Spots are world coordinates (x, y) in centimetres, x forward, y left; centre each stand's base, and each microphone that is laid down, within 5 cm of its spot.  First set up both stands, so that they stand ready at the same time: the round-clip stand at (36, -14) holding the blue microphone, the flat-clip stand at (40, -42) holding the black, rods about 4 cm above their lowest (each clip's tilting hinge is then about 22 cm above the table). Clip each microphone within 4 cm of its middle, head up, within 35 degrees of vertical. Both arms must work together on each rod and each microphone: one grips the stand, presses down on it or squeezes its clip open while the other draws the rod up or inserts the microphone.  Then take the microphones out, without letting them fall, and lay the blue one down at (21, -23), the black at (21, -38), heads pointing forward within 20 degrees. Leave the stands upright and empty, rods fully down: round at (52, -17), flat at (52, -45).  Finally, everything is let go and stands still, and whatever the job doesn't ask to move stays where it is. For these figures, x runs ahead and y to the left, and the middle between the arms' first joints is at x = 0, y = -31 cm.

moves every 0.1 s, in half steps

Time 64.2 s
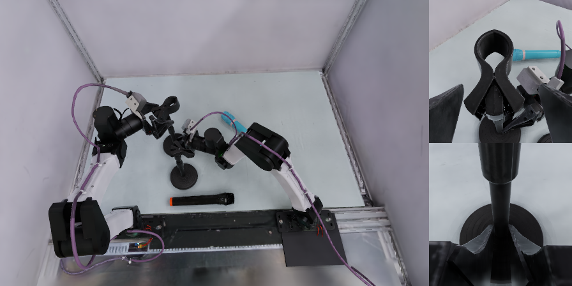C561 R458722380407508536536501593017 L457672379575507566566499425085

R498492500 L494506504500498500460
R498494500 L498504504500498500460
R498494502 L496502500500500500460
R498494502 L496502496500500500460
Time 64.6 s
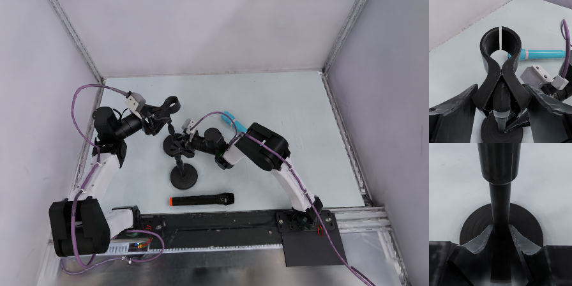C561 R458722380407508536536501593017 L456672379574507567567499426052

R498494502 L494502492500500500460
R498494500 L493502490500500500460
R498494502 L491500487
R500494502 L489500485
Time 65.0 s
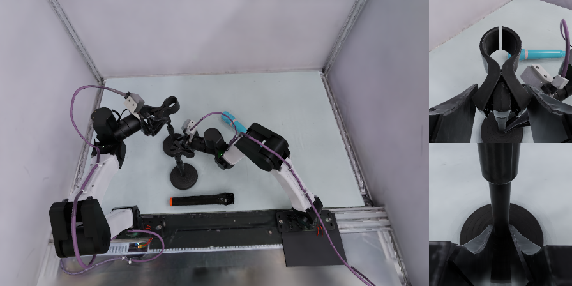C561 R457722379407508535536501593017 L456672379574506567567499426052

R500494504 L491502487
R500494504 L495502490
R525586485483502477490 L496468494514502503490
R548676466462502452490 L498432498530502506490
R573726448451502437490 L498434498530502506490
R596776431438502421490 L496434500528500505490
R596772431440502423490 L496436500528500505490
R596768431442502423490 L496436500528500505490
R594766431442502425490 L496436500528500505490
R594766431442502425490 L498436500528500505490
R594766431442502425490 L496436500528500505490
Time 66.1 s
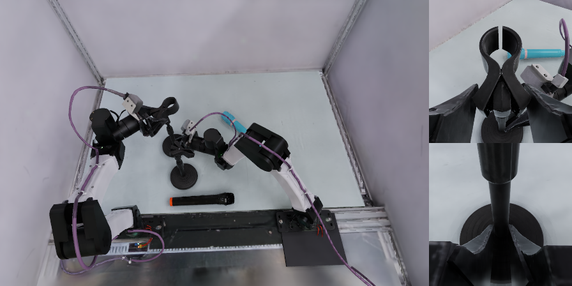C561 R457722379407508535535501594017 L455672378574506567567498426051

R596766433442502425490 L498438500528500503490
R596766433442502423490 L498438502528500503490
R596766435442502423490 L500438502528502503490
R596766435442502423490 L500440504528502503490
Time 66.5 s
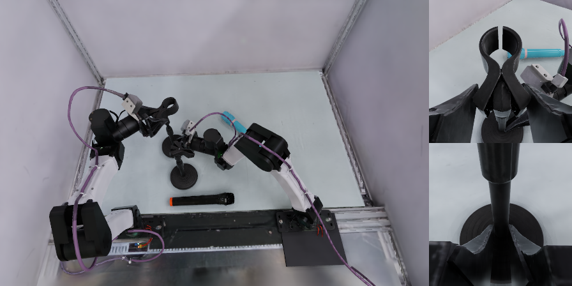C561 R457722378406508534534501594017 L455672377574506567567499426051

R598768435442504423490 L500442504526502503490
R597768437442504423490 L500446506526502503490
R597770437440504423490 L500450506524500503490
R597770437440504421490 L500454508522500503490
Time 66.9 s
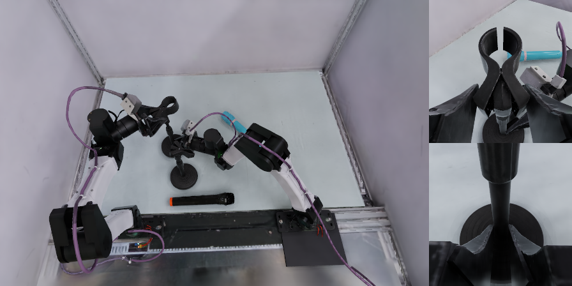C561 R456721378406507533533501594017 L455669377575504566566501425050

R599772437440504421490 L498460508520498503490
R599776437440504421490 L497468510518498503490
R600776435440504421490 L497474510516498503490
R600776435440504419490 L497478510514496503490
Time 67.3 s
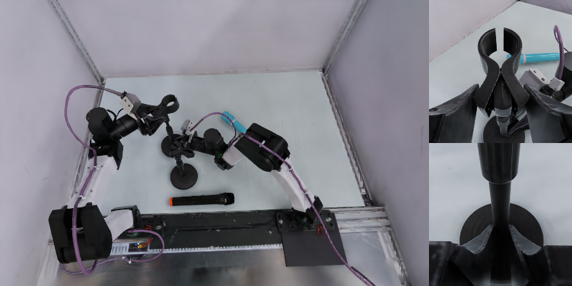C561 R456721378406506533534501594017 L455668377576503565565502424049

R600778435440504419490 L495478510514496503490
R600778435438504419490 L495480510514496503490
R600778435438504419490 L495480510514496503490
R600778435438504419490 L495480510514496503490
R600778435440504419490 L495480510514496503490
R600778435440504419490 L495480510514496503490
R600778435440504419490 L496480508514496503490
R600778435438504419490 L496480508514496503490
R600778435438504419490 L496480508514496503490
R600778435438504419490 L496480508514498503490
R600778435438504419490 L496480508514498503490
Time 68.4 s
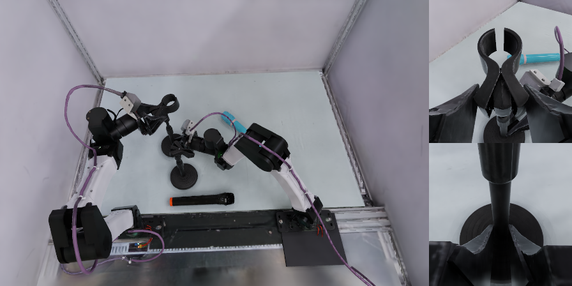C561 R456721378406506534534501594017 L455667377576503565565502424049

R600778435438504419490 L498480508514498503490
R600778435438504419490 L498482506514498503490
R600778433438502419490 L496524502488498499490
R600778433438502419490 L496568496462496496490
R589758441444502425490 L499582490456496496490
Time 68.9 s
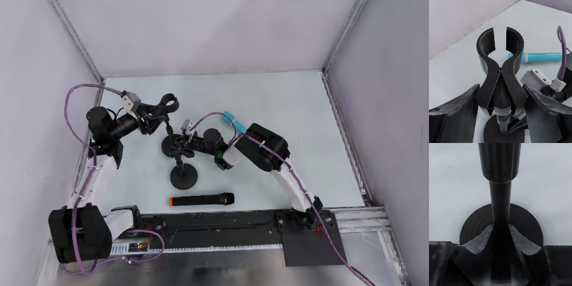C561 R456721378406507534534501594017 L455668377574505567567501426047

R579736450449504433490 L501592486454500496460
R564696461461504446490 L505580482462504496460
R550662473468504456490 L507576482466504494460
R535622482478502467490 L507560486474506495466
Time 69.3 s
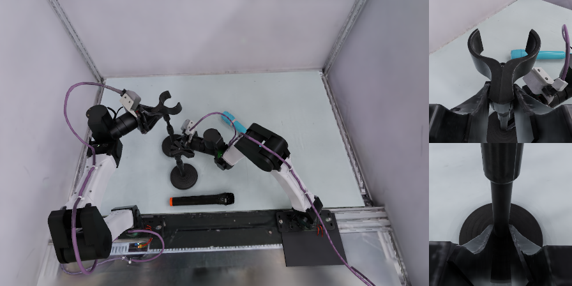C561 R457722379407508535536502593017 L454668378572508569569499428021

R520584491485500479490 L509546486482508495478
R512548497493500488490 L509538488486508495481
R504512502500500498490 L511530489490508495481
R502514500500500498514 L509534488488508495481
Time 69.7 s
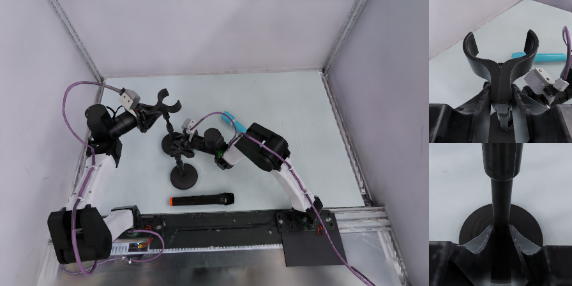C561 R457719380407504536537500593016 L454665378572505569569502427019

R502522496498498496509 L509544490484506495490
R502534494494498492508 L509558490480506497490
R504542494493498490500 L513580485468510492490
R504554492491498485500 L519600475456514490490
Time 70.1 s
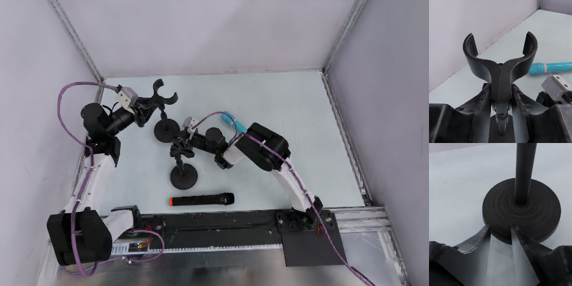C561 R456716381407499537537498593025 L452658381569498572572515432019

R506558494489498483500 L521606473451516487490
R506558494489498483500 L521606473451516487490
R506558494489498483500 L519606473453514487490
R504558492489498483500 L517600475455512488490
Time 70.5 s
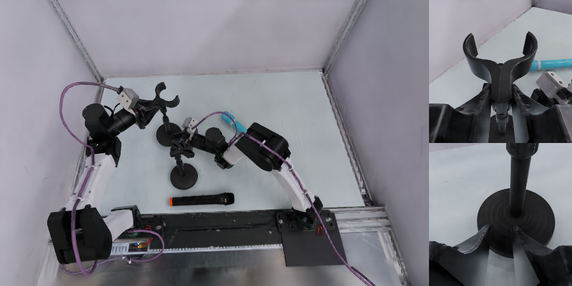C561 R456716380407500536536499593025 L453663380572501570569509428019

R504554494489500485500 L513582479462508490490
R504546494491500487500 L509548484474506495490
R504536498494500492500 L505528490484502497490
R504528498496500494500 L502526492484502497490
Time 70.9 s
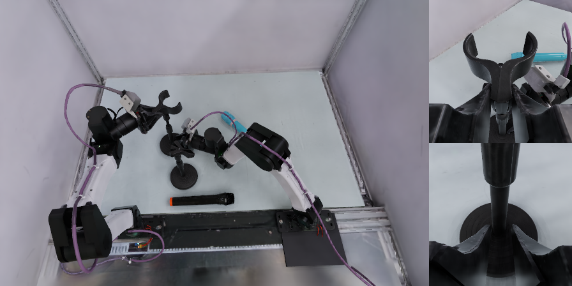C561 R457720380407505536536500593025 L454668378573505568568502426019

R504522500 L502526492484502497490
R502516498 L502526492484502497490
R502510498 L504526494486502499490
L504524494486500499490
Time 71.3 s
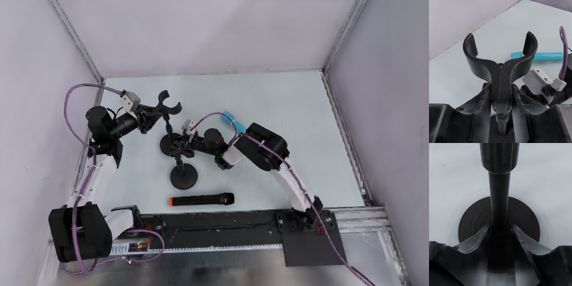C561 R457723380407507536536501593025 L454668378574505568568502426019

L504522494488500499490
L504522494488500499490
L502522496488500499490
L502520498490500499490
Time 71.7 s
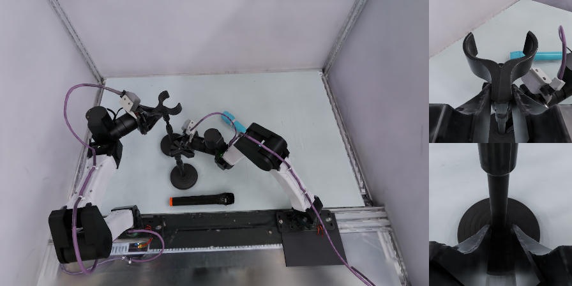C561 R457723380407507536536501593025 L454668378574506567568501426019

L500520498490500499490
L500518500492500500490
L500518500492500500490
L500518500492500500490
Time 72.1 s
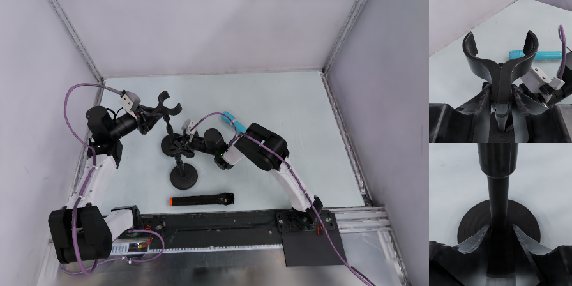C561 R457723380407507536536500593025 L454668378574506567568500426019

L500516500494500500490
L500516500494500500490
L500516500
L500516500
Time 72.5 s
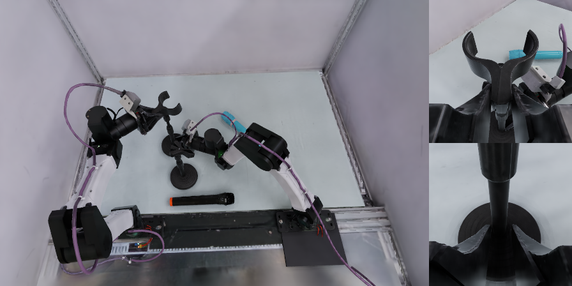C561 R457722380407506536536500593025 L454669378574507567568499426019

L500514500
L500514500
L500514500
L500512500
L500512500
L500512500
L500512500
L500512500
L500512500
L500510500
L500510500
L500510500
L500510500
L500510500
L500510500
R500500500498500500537 L500508500
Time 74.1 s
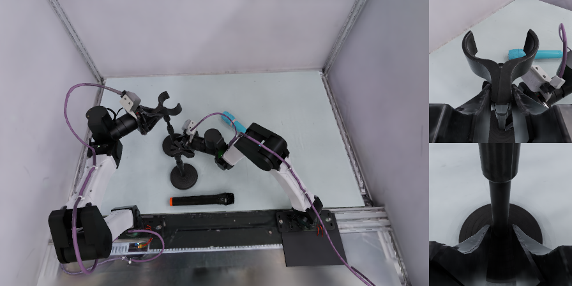C561 R457722380407507536536500593030 L454669378574507567568499426019

R500498500498500498537 L500510500
R498480500502500502526 L500508500
R496460498506498506500 L500510500
R515452489508496508500 L500508500
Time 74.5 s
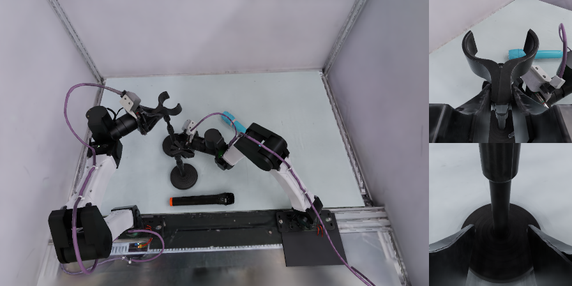C561 R457723379407507535535500594062 L454669378574507567568499426019

R537444480507494510500 L500508500
R574446470506498508500 L500508500
R598440467506500506500 L500508500
R591442481504504506500 L500508500
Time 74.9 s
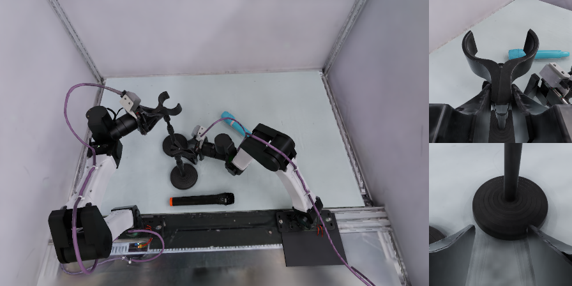C561 R467725373406511533534502594062 L454669378574507567568499426019

R568442494506504508500 L500508500
R530440504507502510500 L500508500
R510448505507502510500 L500508500
R500450506507500510500 L500510500
